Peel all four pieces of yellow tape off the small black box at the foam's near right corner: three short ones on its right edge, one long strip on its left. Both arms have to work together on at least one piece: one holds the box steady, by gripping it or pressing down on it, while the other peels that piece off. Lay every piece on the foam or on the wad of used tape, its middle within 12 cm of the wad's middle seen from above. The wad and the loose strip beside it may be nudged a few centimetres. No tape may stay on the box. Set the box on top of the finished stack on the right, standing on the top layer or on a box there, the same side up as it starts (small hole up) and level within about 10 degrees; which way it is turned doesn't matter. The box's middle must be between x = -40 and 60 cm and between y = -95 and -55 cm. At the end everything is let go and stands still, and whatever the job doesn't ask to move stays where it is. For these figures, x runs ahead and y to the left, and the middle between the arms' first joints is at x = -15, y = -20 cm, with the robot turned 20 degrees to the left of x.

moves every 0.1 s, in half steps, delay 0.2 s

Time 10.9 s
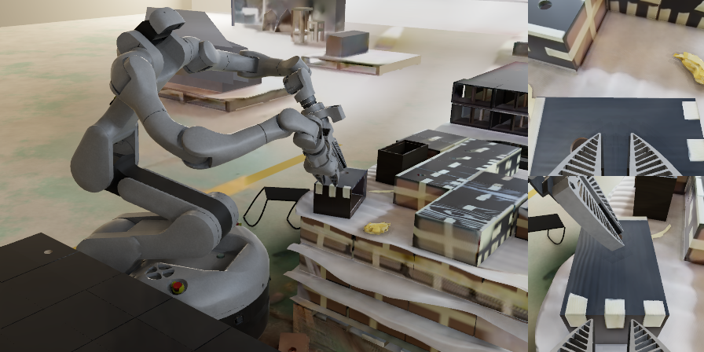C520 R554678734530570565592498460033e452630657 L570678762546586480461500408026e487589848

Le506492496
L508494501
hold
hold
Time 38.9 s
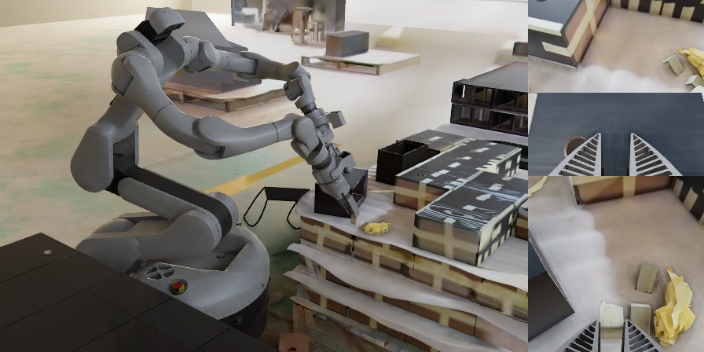C520 R574700719550582529553497415023e460626665 L571683762546586480461500408026e487590848

R500492500 L510470511
R492464494 L510480517
R483438488 L512488518
R488448488 L507496514
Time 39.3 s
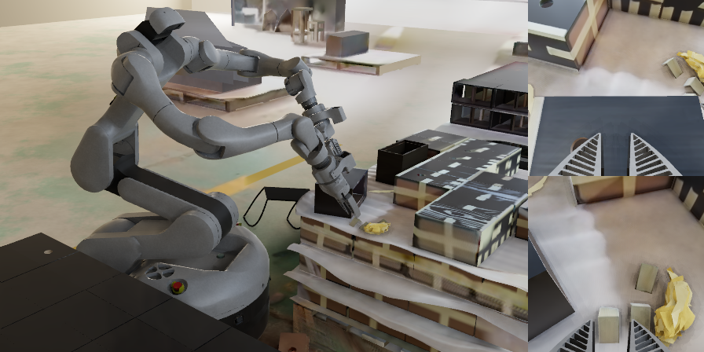C520 R573698719550582529553497415033e459626664 L572678764546586480461500408026e487588848

R493458495495494491515 L507498518
R497450501494488484515e489488454 L512500523
R499458502490482478508e480488441 L512500527
R510460498489480471500 L510500526
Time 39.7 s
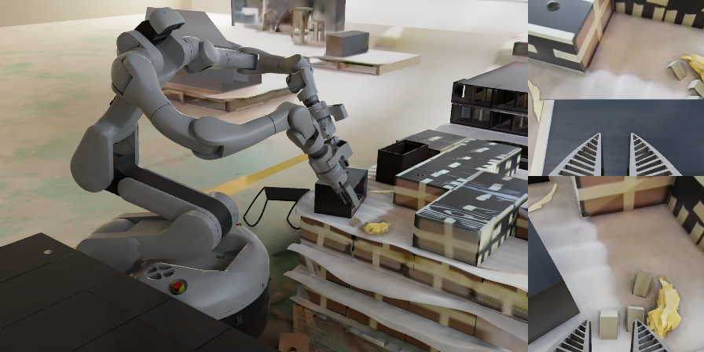C520 R570689719552580530557493418046e458625658 L573678767546586480461499408026e486586849

R509462504488478468500 L512500527e495508502
R505466509489478469500 L512500527e495512502
R502468512489478471500 L501516522
R500470511489478471500 L506510522
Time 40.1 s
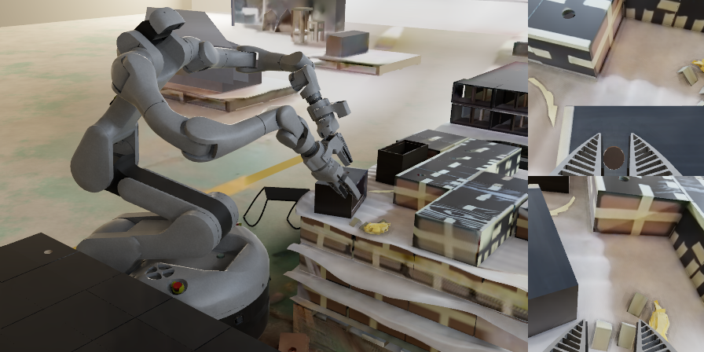C520 R571683719564570532565473429047e452624648 L577677772547586480461500408026e484585850

R493472517489478469500 L510502526
R488474519489478469500 L510500526e495514502
R474480524489478471500 L510500526e495522502
R467484525488478473500 L499516523
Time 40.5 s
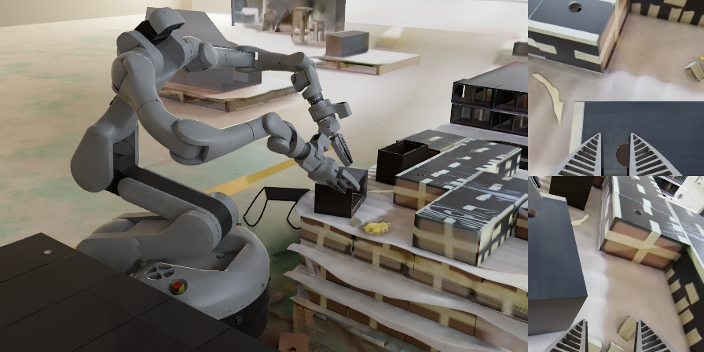C520 R570679722572559537567453443047e445624640 L579676776548586480461500408026e483585851

R457490529490478472500 L504510521
R449492532490478472500e447514477 L509502526e498514499
R438498536490478474500 L510500526e497520501
R432504540490478474500 L502514520
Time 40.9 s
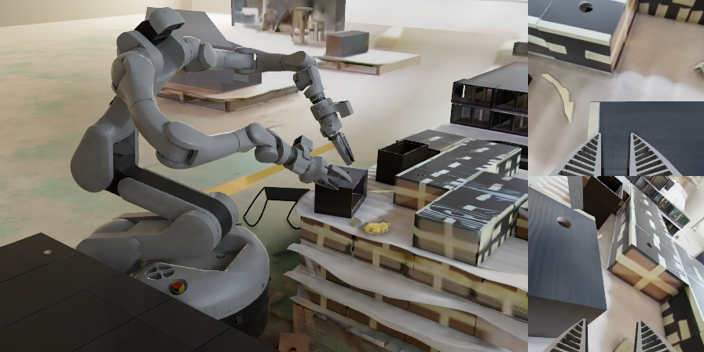C520 R562676728577546544563434459047e436625634 L581676781548586480461500408026e482587852

R460502522496488485500 L500508511
R460498522496488485500 L502504512
R447496532491482474500 L504508517e498514499
R459500524494488484500 L503506514e501516498
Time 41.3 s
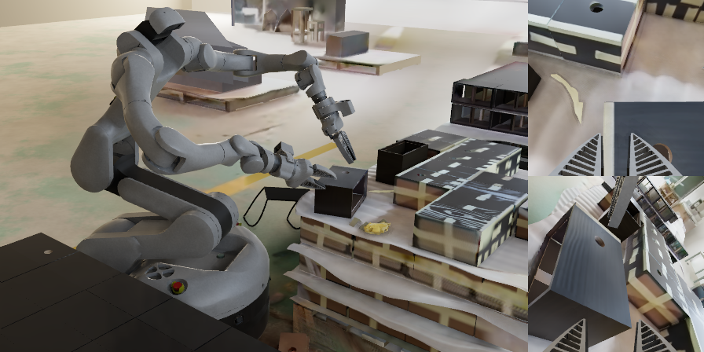C520 R552677733577538551557423471047e428626631 L582678784546586480461500408026e481590852

R464500522494488484500 L492518503
R451496533491482474500 L494516504
R449506541490480472500e472516503 L494516504
R463510541489480471500e482522512 L495514502
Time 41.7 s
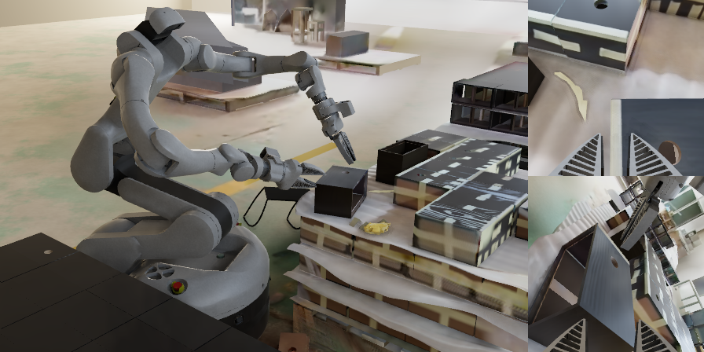C520 R542678740576529558546413483047e423627630 L582680786546586480461500408026e480591853

R477520547489490471500 L496510500
R490522552492500468500 L498504499e501514498
R506522553494502469500 L500502500e502514496
R512522547494502473500 L497506501
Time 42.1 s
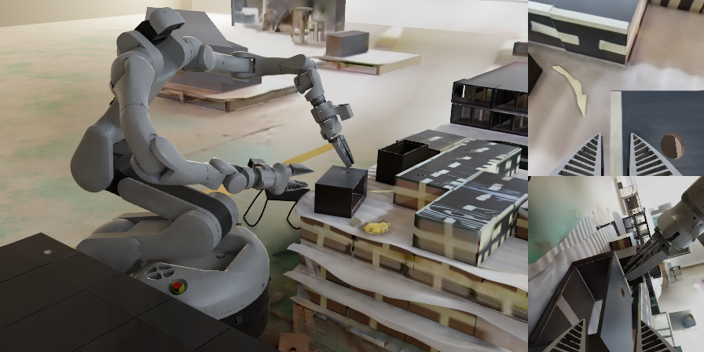C520 R537681748576516562526404494047e421632635 L581682787547586480461500408026e479592853

R514516539494502478500 L497504501
R507510525498502488500
R507506518500502489500
R509506519498502488500 L501500498
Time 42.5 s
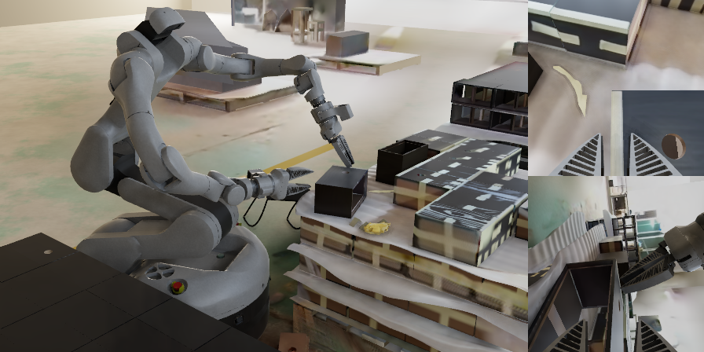C520 R539685756579507561511401497047e423639643 L581683787546586480461500408026e479593853

R507510518496500489500
R506504516498500490500
R508502512500502491500 L500502500
R506502511499502493500
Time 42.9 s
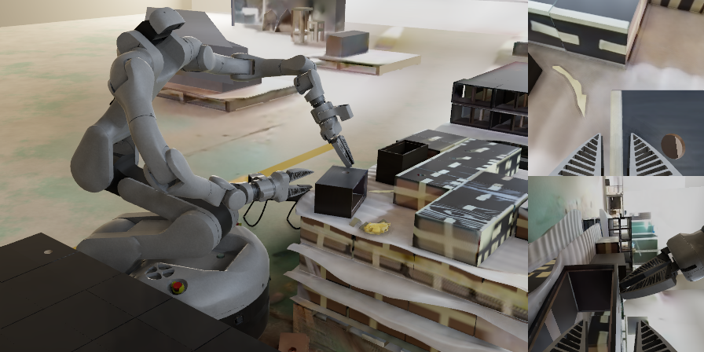C520 R541686759579502561503400499047e424642648 L581683787546586480461500408026e479593853

R504502511499502493500
R505502509499500493500
R504504511500500496500
R503500508
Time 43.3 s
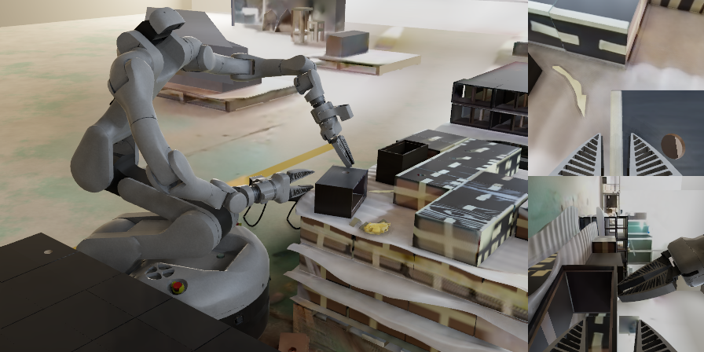C520 R542687761579499561498400501047e425644652 L581683787546586480461500408026e479593853

R499496506
R501496503
R502496501
R502496501
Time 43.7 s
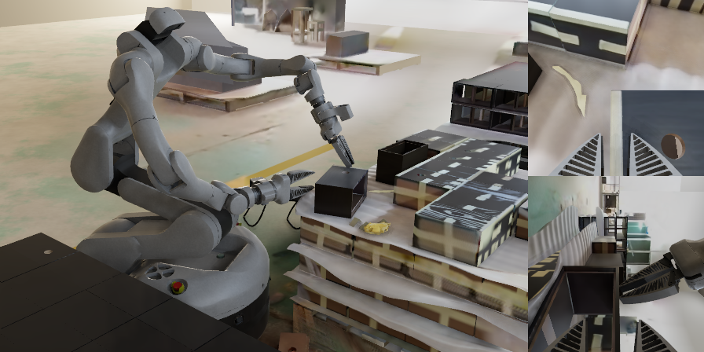C520 R542688761579499561498400501047e425645653 L581683787546586480461500408026e479593853

R502496501
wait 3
R523498501501506498500
R544498504501512498500 L498502499
R554500506500514500500
R553502508499514502500
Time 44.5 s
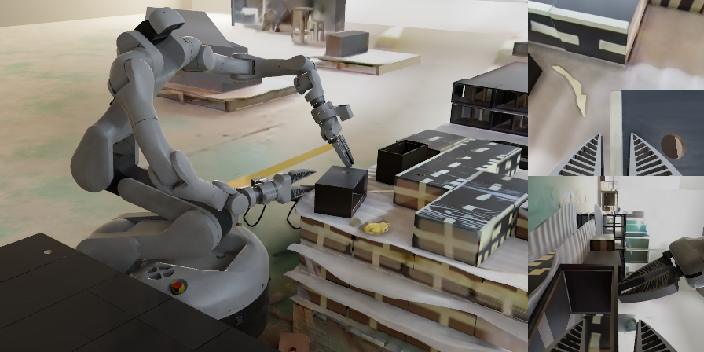C520 R546687762582497558496400500047e427646657 L581683787546586480461500408026e479593853

R554500506500514500500
R554500506500514500500
R533500504500508500460 L498502499502500501493
R510500502500502500460 L498502499502500501493
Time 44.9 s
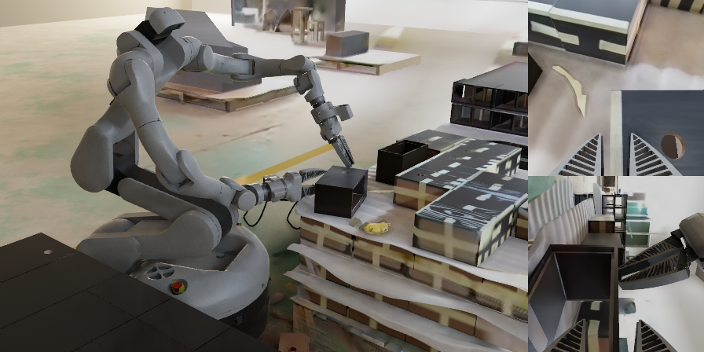C520 R557687763587497550496400501047e430648665 L581683787546586480461500408026e479593853

R503502497499502502473 L499502502502500501489
R502504496499502502486 L498502504502498501492
R502504496499500502486 L499502502500498500492
R502504496500500500486
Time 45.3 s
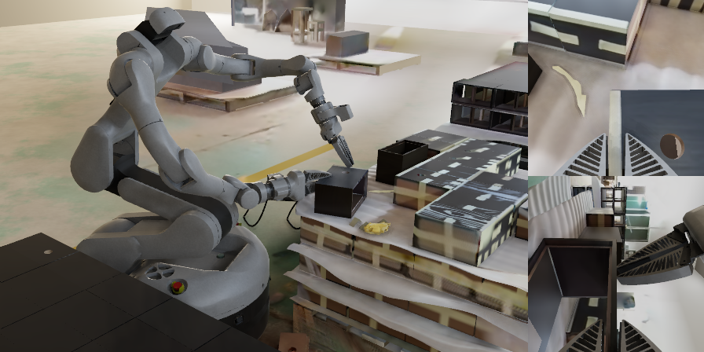C520 R558687764587497549496400501015e431648667 L581683787547587481461501408012e479594853

R502504496 L498502499499500502490
R503504497 L498502499499500502490
R501504498 L500494500500500500491
R502504496 L501486503
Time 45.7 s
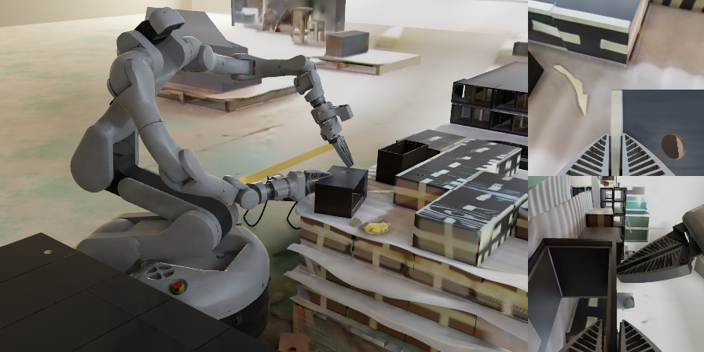C520 R558687764587497549496400501015e431648668 L581683787546587481461500408010e479593853

R502504496 L503474508
R501504498 L506466511
R501504498 L509466515
R501504498 L509468515
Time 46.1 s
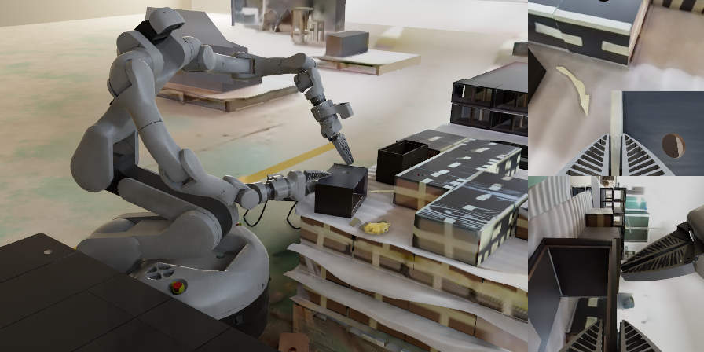C520 R558687764587497549496400501015e431648668 L581680788546587481461501408010e479592853

R501504498 L506474511
R501504498 L505478509
R501504498 L506480507
R501504498 L506482507
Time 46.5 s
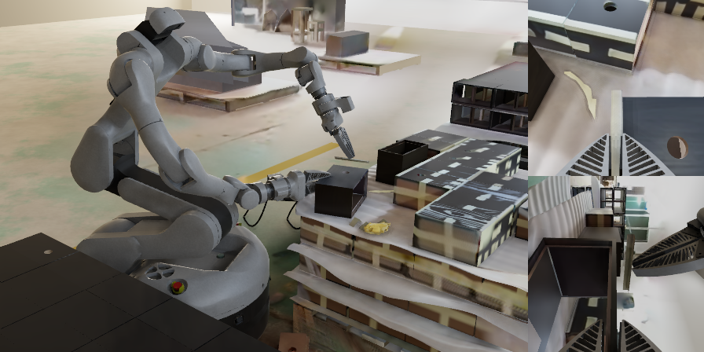C520 R558687764587497549496400501015e431648668 L582675790546587481461501408010e479589853

R501504498 L505484504
R501504498 L505484504
R501504498 L505484504
R501504498 L503486503
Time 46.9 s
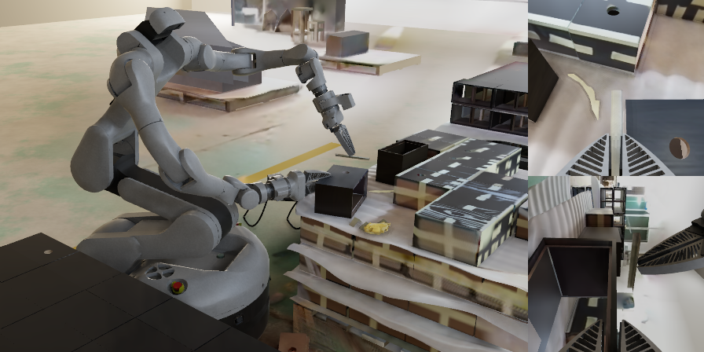C520 R558687764587497549496400501015e431648668 L583673792546587481461501408010e479588853

R501504498 L504490502
R501504498 L502494501
R501504498
R501504498
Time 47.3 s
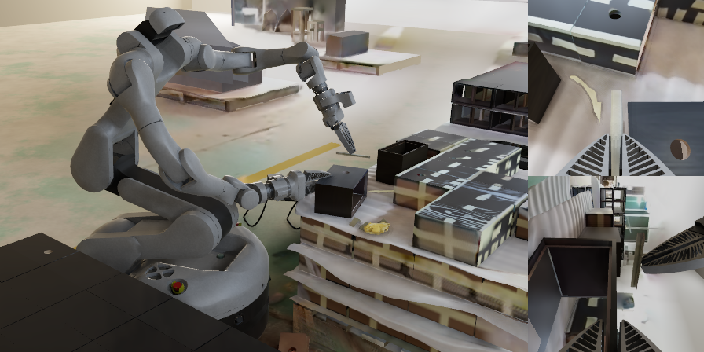C520 R558687764587497549496400501015e431648667 L583672792546587481461501408010e479587854

R501504498
R501504498
R501504498
R501504498
R501504498
R497482492
R491460485
R484438471
R481426463
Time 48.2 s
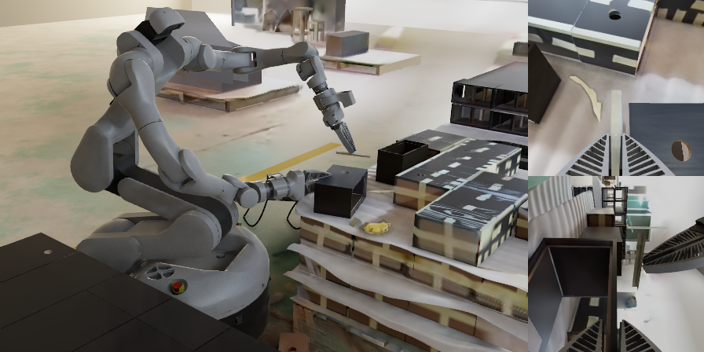C520 R557685762587499549499400501015e430647664 L583672792546587481461501408010e479587854

R483434464
R479440458
R473442451500502496490
R473442447
